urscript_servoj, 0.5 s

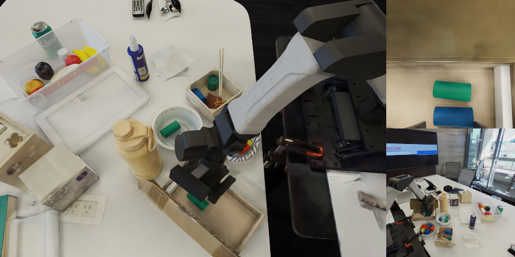R joints 17 137 73 -7 -22 -32, 387 165 45, 18 45 -88, 81 -57 -12, 69. Camera 424 341 723, 3 -45 -89, -100 -7 0
servoj([0.3042, 2.3853, 1.2755, -0.1243, -0.3856, -0.5619])
rq_move(17)

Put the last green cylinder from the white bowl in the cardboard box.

servoj([0.3061, 2.1158, 1.2313, -0.2758, -0.3207, -0.5096])
rq_move(15)
